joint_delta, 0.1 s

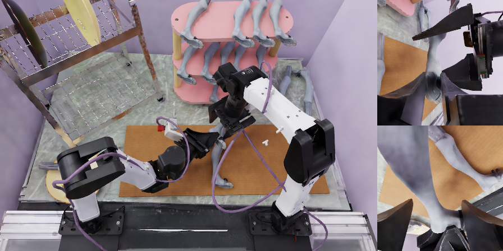R joints 29 102 92 -76 1 86, 282 -108 154, 7 2 -100, -84 -54 -7, 71. L joints -65 101 34 65 -31 -70, 248 -82 162, 83 -56 -2, -18 -30 94, 22. Camera -184 19 944, 52 -2 -86, 0 -100 3

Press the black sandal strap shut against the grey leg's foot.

R452427527454502443500 L498508496497506501478
